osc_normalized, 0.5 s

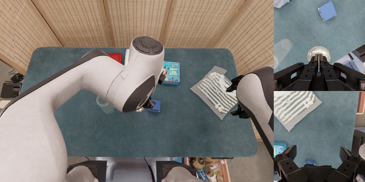R 329 -396 312, -1 2 -100, -100 3 1, 85. L 328 -36 270, -13 3 -99, -58 -82 5, 2. Camera 159 -19 856, 36 -1 -93, 1 -100 2

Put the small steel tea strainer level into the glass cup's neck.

[0.000, 0.000, 0.000, 0.000, 0.000, 0.000, -1.00, 0.127, 0.331, 0.009, 0.014, 0.039, 0.009, 1.00]
